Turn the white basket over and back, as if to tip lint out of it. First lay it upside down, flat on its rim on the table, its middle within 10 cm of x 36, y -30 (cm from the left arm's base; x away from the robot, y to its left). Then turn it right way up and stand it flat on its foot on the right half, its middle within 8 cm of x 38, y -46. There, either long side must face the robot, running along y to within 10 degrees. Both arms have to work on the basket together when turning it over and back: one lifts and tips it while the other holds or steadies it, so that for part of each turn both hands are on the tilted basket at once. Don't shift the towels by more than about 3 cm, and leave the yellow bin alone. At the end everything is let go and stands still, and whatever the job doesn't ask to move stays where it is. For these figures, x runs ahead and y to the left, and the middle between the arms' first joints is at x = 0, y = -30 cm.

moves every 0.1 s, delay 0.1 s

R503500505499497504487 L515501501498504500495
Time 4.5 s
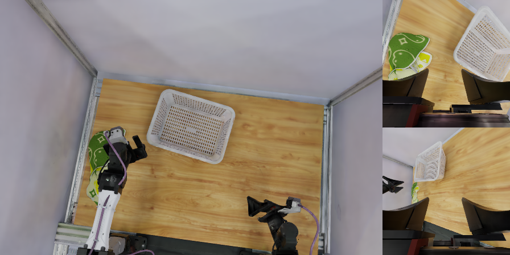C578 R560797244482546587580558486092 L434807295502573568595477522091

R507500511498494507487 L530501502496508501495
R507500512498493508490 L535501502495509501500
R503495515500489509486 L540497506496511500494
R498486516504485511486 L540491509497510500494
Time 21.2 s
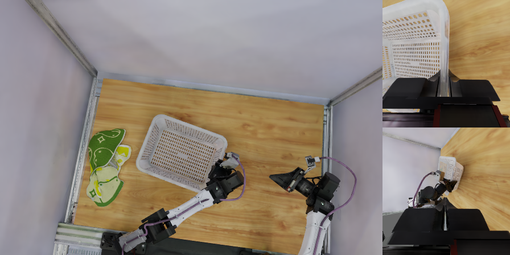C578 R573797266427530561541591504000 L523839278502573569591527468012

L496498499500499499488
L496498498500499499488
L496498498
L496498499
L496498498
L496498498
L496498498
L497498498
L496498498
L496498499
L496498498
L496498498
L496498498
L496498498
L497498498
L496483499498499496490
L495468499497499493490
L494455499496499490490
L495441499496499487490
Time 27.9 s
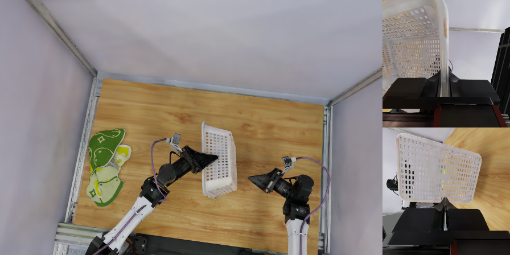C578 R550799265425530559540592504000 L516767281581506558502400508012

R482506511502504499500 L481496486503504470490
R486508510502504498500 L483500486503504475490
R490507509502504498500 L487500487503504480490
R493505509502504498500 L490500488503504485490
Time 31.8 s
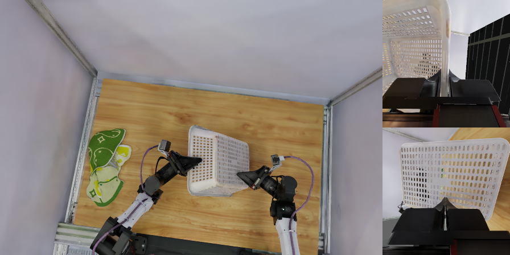C578 R542803269428529563541591506000 L505777280577475558465406506013

R499504497 L502499499
R499504497
R499503497
R499503497
R499503497
R499503498
R499503498
R499503498
R499503498
R499502498
R499502498
R499503498
R497503499
R494504500
R493505500
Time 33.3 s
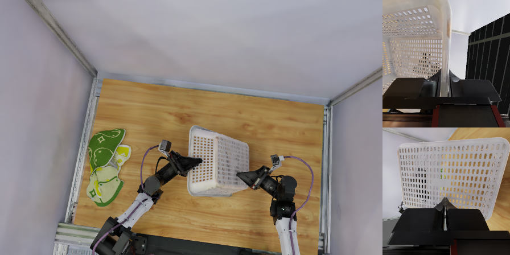C578 R542804269428529563541591505000 L505777279578475557466406506013

R493505499
R493505499
R493505498
R494504497497499499500 L500501502502501500507
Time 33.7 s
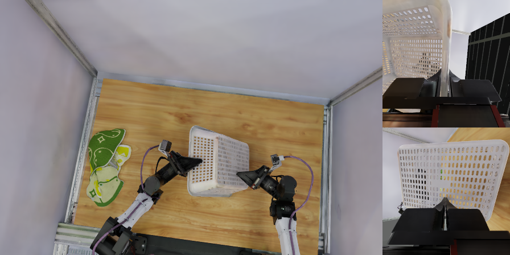C578 R542804269428529564541591505000 L505777279578475557465406506013

R494503495496499498500 L499502503503503500500
R494503494495499496500 L497505503504504500514
R494503493494498495500 L494508504507504502505
R488502495494498495500 L480513506510501506511
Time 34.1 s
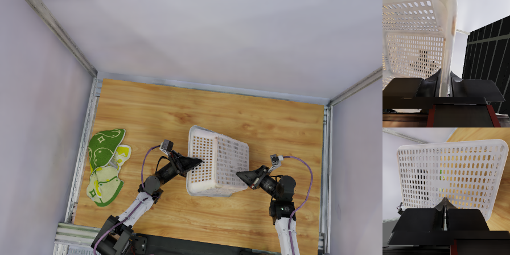C578 R542804269430531564543590503000 L506778278582474551462409516025

R481502495493498494500 L464518512513496509500
R481502495494498495500 L462521514513492510505
R479502495494498495500 L454522517513488508509
R479502496494498496500 L451521518515487508508
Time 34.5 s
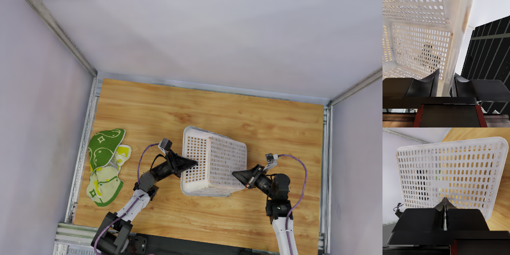C578 R537804270431537562548588501000 L500783276588479543468408521030

R480501496494498496500 L450518519516486507506
R488501498493499497500 L449519520518485508506
R497500499493499497500 L449520520520485509505
R503498500495500498500 L455515520521484509500
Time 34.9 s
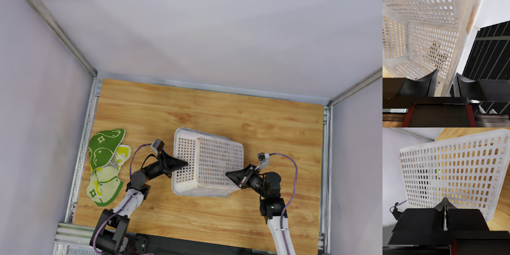C578 R531807268431543558551586496000 L491792276590485540474407526041

R511494507498501498500 L456520521522484510506
R517487513502501498500 L456526521523484512505
R518481516505501498500 L460524521523484512500
R525476522507501498500 L458529522523483513506
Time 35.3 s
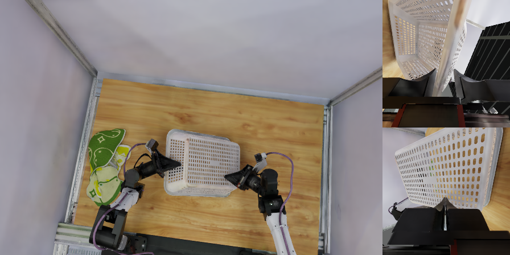C578 R531813267432551552553584488000 L484799276592490537479406525047

R532473525508501498500 L460533521524484514505
R538474528508500498500 L460543520522485516511
R539476527507499498500 L461548520522485517507
R536477521506498499500 L464551517521487518510
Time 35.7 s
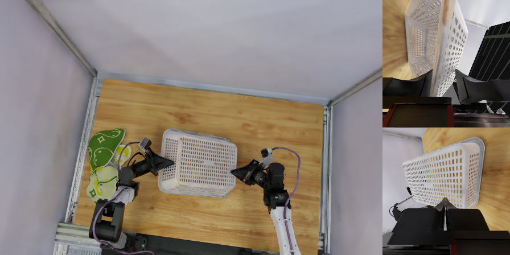C578 R541813274436555553557581485000 L477808278592495538486403520062

R534477517506497499500 L466550516521488519505
R531479512506496500514 L467552514519489520507
R529480510507494501509 L466551515518489519500
R528485508507493502516 L466549516518488519505
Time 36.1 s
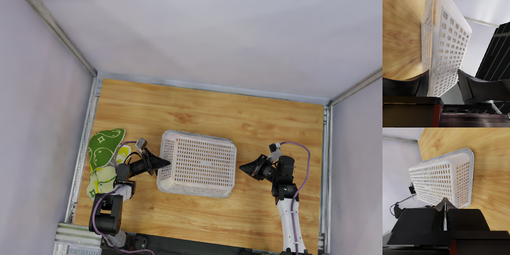C578 R548814277436558551559579483011 L473817278593501535495402517071

R528488507507492502507 L466549517518488519500
R528492507507492503515 L468545517518488519500
R528493507508492503510 L470541517518489520500
R527496507508492503516 L472537518518489521504
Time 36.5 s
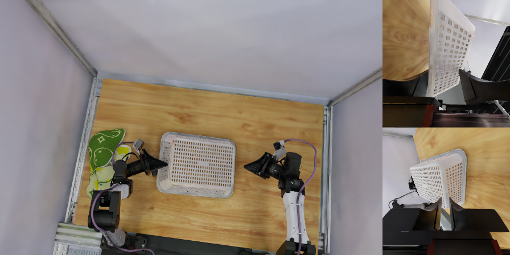C578 R555820277433559545559579484025 L469826277594508534503401515077

R525496507509492503510 L473533520518489522500
R523496508509492503516 L473526522520488523506
R520496508509492504510 L472519526523488523500
R517495508509493504513 L471512529526488525500
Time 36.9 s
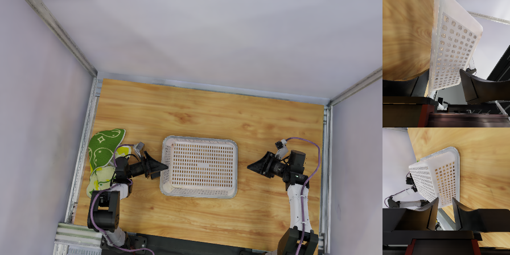C578 R560827277430560539560579486044 L468834274593518531512403520083

R513495508510494504507 L470511532527488528500
R509495509510496503506 L467512532526489530500
R506495511511498503500 L465513531525490532500
R503498512510499503500 L458514530524491533507
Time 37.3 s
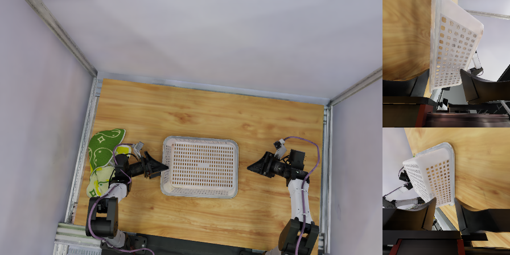C578 R561833276428559535560579489051 L467835275591527532524404514083

R500502511510500504500 L452514529524491534507
R497505510509500504500 L452515527522494532481
R494504510508500504500 L455515526521496529477
R496497512508501504500 L461514524520497526483
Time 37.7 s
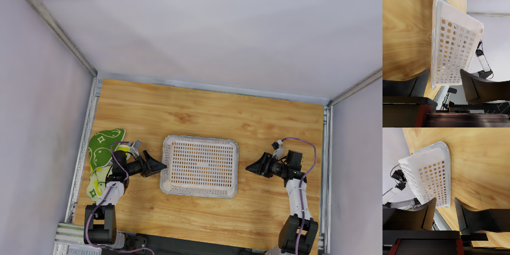C578 R559840276427559535560579491051 L463836277586539533538408511067

R498493514508501504505 L464516522519499524465
R501492514508502504505 L465517522518499523466
R501492513507502504500 L465518524518500522477
R501491510506502504500 L466521524518500521465
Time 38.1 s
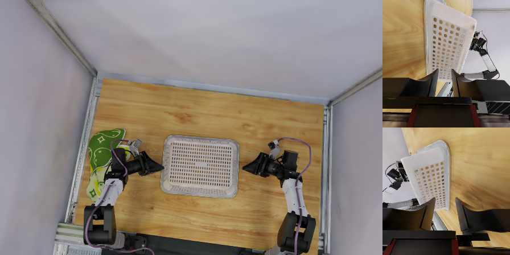C578 R557843277427558536560580493055 L462836277585544530543410509033

R502488510506502504500 L466525522517500521467
R504486511506502503500 L467528521516500521479
R504486511506502503500 L467528521516500521500
R504486510506501503500 L467524522517500520500
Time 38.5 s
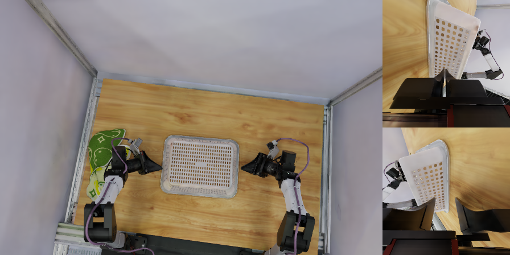C578 R556844277427558537560580493055 L462839277584547527546412509000

R505486509506501503500 L468521522517499519500
R506486509505501503500 L468518521518499518500
R506486509505501503500 L469517522518499517500
R506485509505501503500 L469517522518498517500
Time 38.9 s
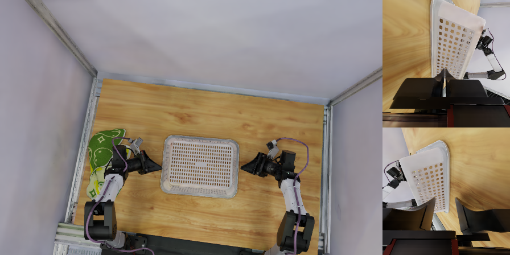C578 R556844277427558537560580493055 L461840277584548526548413509000

R506485509505501503500 L469516523518498517500
R504486508505501503500 L471516520517499516500
R504487508505501502500 L477514517516500514500
R504489507504501501500 L485512511514502512500
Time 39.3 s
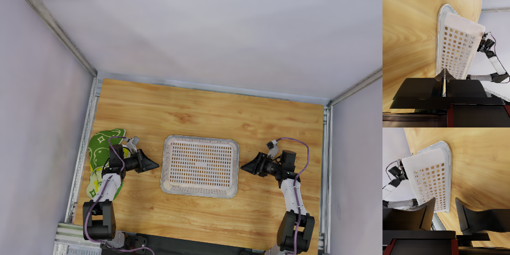C578 R556843278426555538558581494055 L456842281579552532553415506000

R503491505503501500500 L492510506511504510500
R501492504 L495507503509504507500
R500494502 L497505501507504505500
R500494502 L499502500505503503500
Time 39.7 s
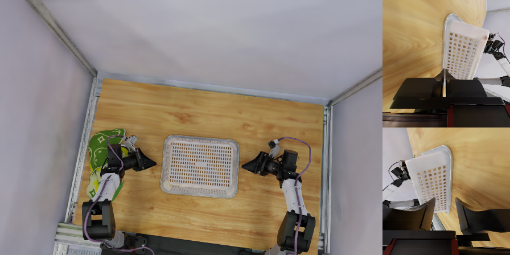C578 R557842279426554539557582495055 L454844283576555535559419500000

R500495501 L500501499503502501500
R500496501 L501500498
L501500498
L502500497
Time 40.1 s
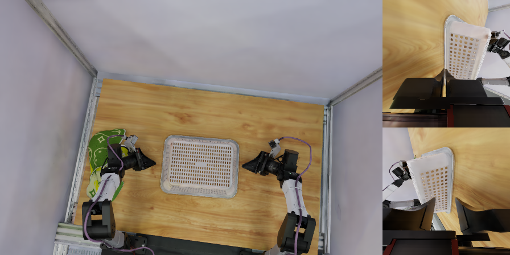C578 R557840279426554540557582496055 L453844283575556536561421495000

R500502500 L502500497
R500502499 L502500497
R500502500 L502500497
R500502500 L502500496
R500502500 L502500496
R501502500 L501500497
R501502500 L501500497
R501502500 L501500497
R492503496 L514501497498501499500
R485503492500502500500 L527502497499503499500
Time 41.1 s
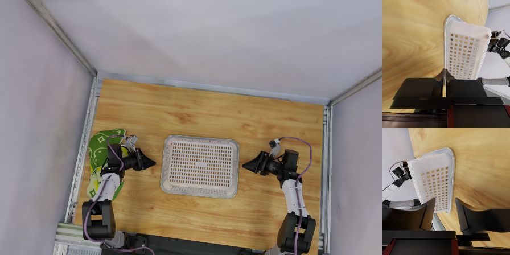C578 R557840280426553541557582496055 L454844283575555535560420496000

R479504489500504500500 L531503499500504499500
R474506485499504499500 L531505500500503500500
R474506487499503499500 L519508503
R476507491500503499500 L512511504
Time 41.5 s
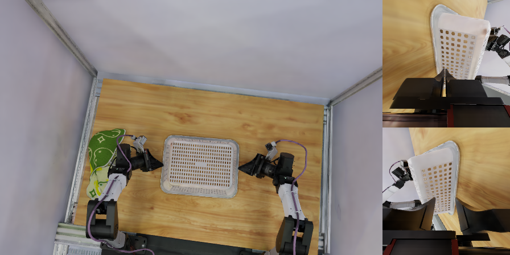C578 R550839276426553542556582495055 L464844281579553531558419492000

R479509490500503499500 L506512504500497502500
R479510489499503498500 L504512504500498503500
R478509488499501499500 L503511503
R474509486 L503512502
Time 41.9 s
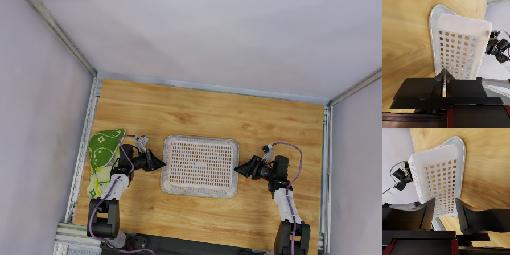C578 R548839276429553547557582494055 L464845282578554533559419493000

R471509484498497502500 L504512500
R469509481497496504500 L505512499
R468508480497495507511 L505511498
R468506480496493509511 L506511497
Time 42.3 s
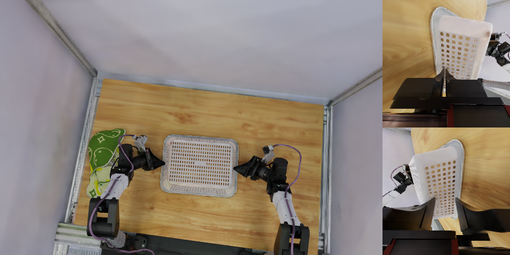C578 R547839276431552551557582493058 L463846283577554535559420493000

R468502480496492512522 L507511496497501501500
R467497480497491515515 L509510494497502501500
R467495479497490517523 L509510493496502501500
R466494476497488519514 L510510491496503500500
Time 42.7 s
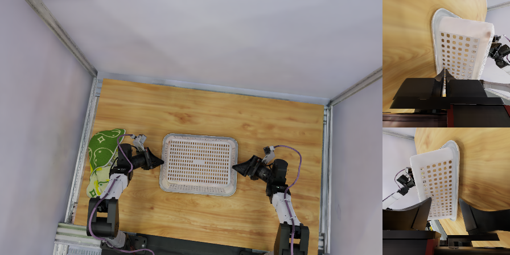C578 R547839278431548554553584492081 L462846285576554537560420493000

R464492476498487523510 L510510491496503500500
R462493476498486526500 L511510490495503500500
R462497476498487527500 L511509490495503500500
R463498478498487527500 L511508489495504499500
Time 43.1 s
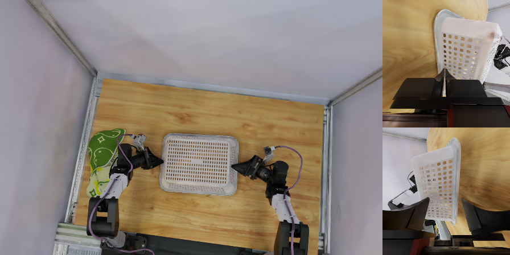C578 R544834278423533555537593495090 L462847285575555538561421493000

R465496479499488526500 L511507489495504499500
R467493480500488525500 L512507489495504499500
R474489483500489521488 L511505489495504499500
R481485487501489517488 L510502489496504498500
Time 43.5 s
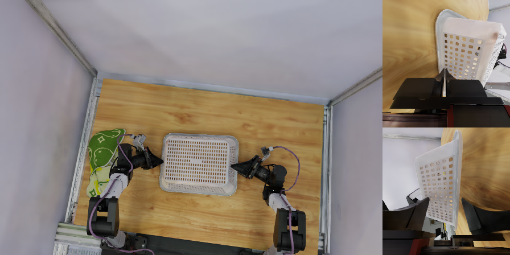C578 R540832278416514553514599496088 L462847285574555538562421494000

R486478490502492514481 L506498489497504496500
R490474494502496513489 L502494490498503494500
R490470498501501511488 L487488493500502491500
R489467500501506510494 L473482497502500488500
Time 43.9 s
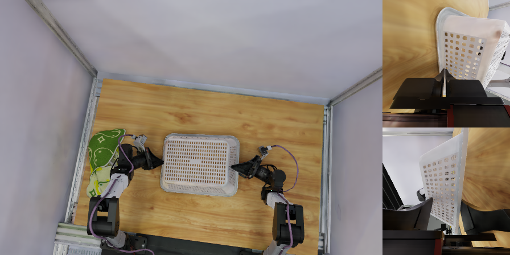C578 R538825277413502549502600498068 L463847283577554535559420493000

R490467501500509510500 L462476503504498487500
R489459502501513510493 L449467507508497486500
R489452504502516511493 L446460506510498485500
R486449507501518512486 L460447505511499486500
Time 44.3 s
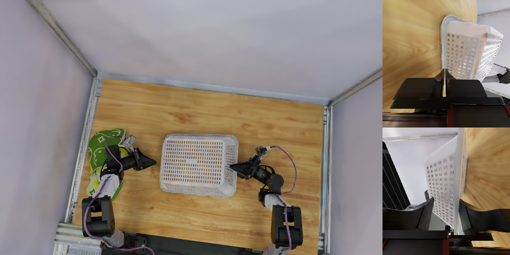C578 R534815277416496554494600497059 L450843284581543540548412497000

R484450509500519513490 L474436506512500488500
R481454510499520513485 L491419507512502493500
R481459511497520514491 L498408507511503496500
R490475510496517511488 L498427507508502498500
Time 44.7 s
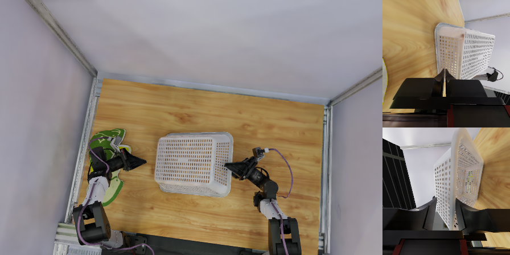C578 R525798278424485564482598502041 L444824286584532544540409489000

R485473511496514511493 L499437503504501498500
R479470511496511512495 L500449498
R472464510497510513494 L507458497
R467456509500508513494 L514459497
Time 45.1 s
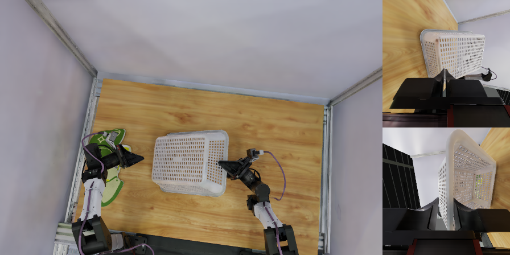C578 R518792279429482568475597498035 L444814286585531543539408490000

R474457510501508512500 L519465496
R485467511500509511490 L526472497
R493478511499508510491 L530479498503497502500
R498484509499508509493 L531485499502496502500
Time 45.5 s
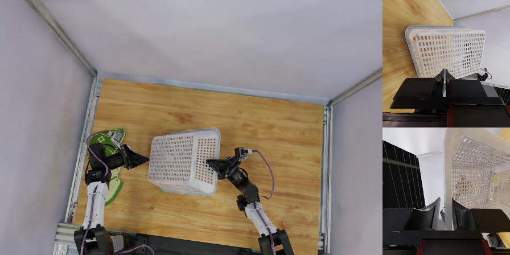C578 R509783280432477569467594499023 L454806283587529540536408488000

R501486508501507508484 L527489501502495502500
R502489506502506506485 L519490506503493502500
R503490505502505505490 L513492508504493502500
R502494504502504504495 L509491508505493502500
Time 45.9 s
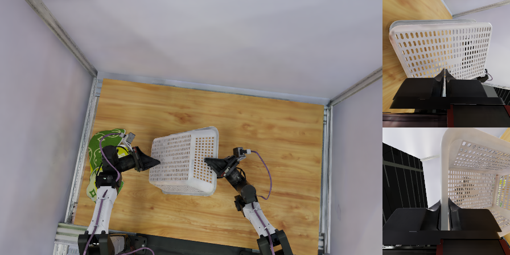C578 R508781281435475571463593499012 L464806280587530538537407490000

R502494504501504504489 L506491508505494502500
R502494504502504504489 L504492508505494502500
R502494503502503503489 L504493507505495502500
R501495502502502503490 L505495505505495502500
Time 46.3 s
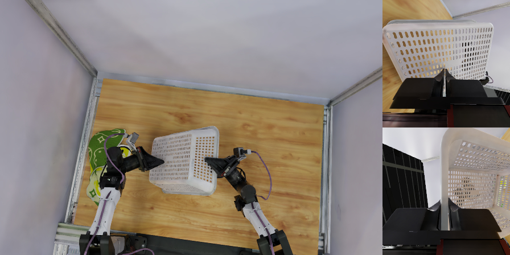C578 R509781282436474573462592500012 L467806282586530540537408490000

R500495501 L506496504504496502500
R499496500 L507497502503497501500
R499496499 L506498501502498501500
R498496498 L505499499
